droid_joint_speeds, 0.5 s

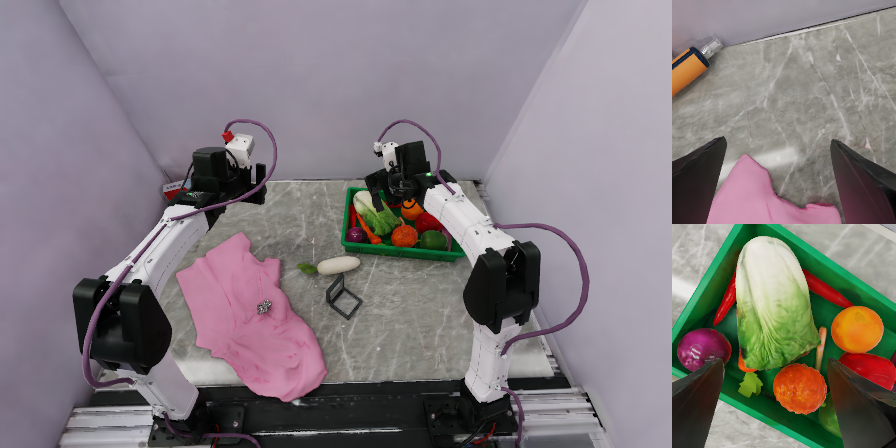R joints 15 116 106 -34 -2 -11, 524 -168 187, 70 22 -68, 40 -91 11, 85. L joints -10 103 90 -14 3 5, 524 216 241, 87 -20 -45, -24 -97 -5, 85. Camera -73 5 823, 62 -3 -79, -4 -100 1

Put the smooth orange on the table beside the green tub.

[-0.16, 0.29, 0.33, -0.15, 0.02, -0.03, 0.00, 0.00, 0.00, 0.00, 0.00, 0.00, 0.00, 0.00]
